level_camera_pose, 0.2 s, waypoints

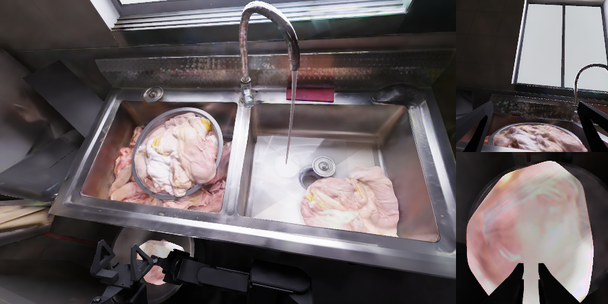R -368 854 1, -73 67 12, 23 9 97, 14. L -373 545 37, 2 -67 75, 99 -10 -12, 99. Camera 630, -14 88 46, 99 16 0
R408714250427567512523509597014 L407636259502433575599490488099

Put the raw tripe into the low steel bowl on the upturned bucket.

R404714253428567515524504597000 L407636259502433575599490488100
